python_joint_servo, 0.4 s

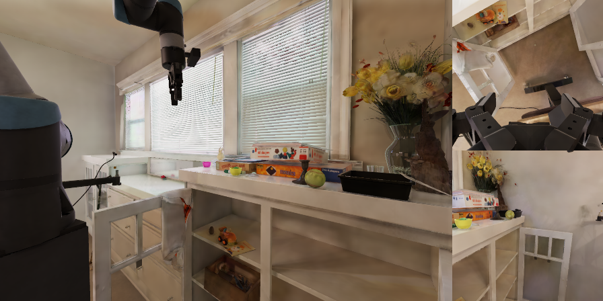R joints -209 -115 118 -96 -89 12, 352 -40 292, 7 -1 -100, -66 -75 -3, 85. Camera -119 -448 148, 90 44 -3, 44 -90 -1
arm.servo_j([-3.655, -2.011, 2.052, -1.676, -1.552, 0.213])
arm.gripper.move(0.085)

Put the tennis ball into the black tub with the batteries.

arm.servo_j([-3.908, -1.802, 2.105, -2.061, -1.493, -0.011])
